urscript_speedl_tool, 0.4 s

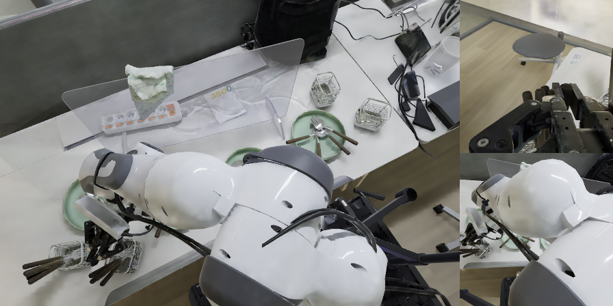R -362 819 35, -49 44 -75, -84 0 55, 15. Camera 1039, 0 92 38, 100 0 0

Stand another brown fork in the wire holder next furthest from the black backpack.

speedl(in_tool([0.001, 0.001, 0.001, 0.01, -0.01, 0.01]), a=5)
rq_move(167)
